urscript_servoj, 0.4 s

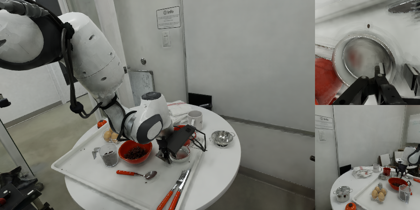R joints -27 54 8 -105 -16 169 -86, 626 -190 30, 20 -2 -98, -96 19 -20, 32. Camera 133 -518 585, 73 53 -43, 53 -84 -13
servoj([-0.4657, 0.9346, 0.1335, -1.8301, -0.2710, 2.9566, -1.5049])
rq_move(160)

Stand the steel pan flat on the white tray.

servoj([-0.4418, 0.9412, 0.1076, -1.8167, -0.2777, 2.9583, -1.4929])
rq_move(157)
